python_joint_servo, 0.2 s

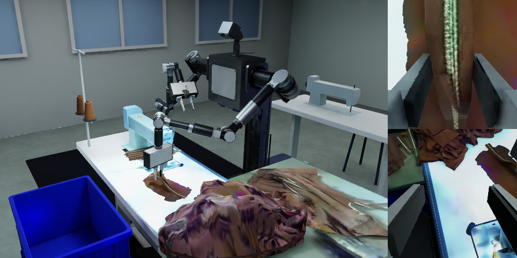R joints 144 -92 -114 -112 59 109 -5, 350 23 330, 18 72 -67, 97 -26 -1, 44. L joints -133 -103 118 -62 -13 103 45, 633 178 58, 0 -7 -100, -98 -21 1, 25. Camera 1343 1538 869, -53 -78 -34, -83 56 0
right.servo_j([2.518, -1.613, -1.992, -1.947, 1.027, 1.896, -0.083])
right.gripper.move(0.044)
left.servo_j([-2.317, -1.803, 2.052, -1.075, -0.229, 1.790, 0.794])
left.gripper.move(0.025)

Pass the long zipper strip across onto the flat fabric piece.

right.servo_j([2.514, -1.607, -1.992, -1.945, 1.027, 1.892, -0.090])
left.servo_j([-2.299, -1.877, 2.061, -0.985, -0.151, 1.729, 0.807])
left.gripper.move(0.013)
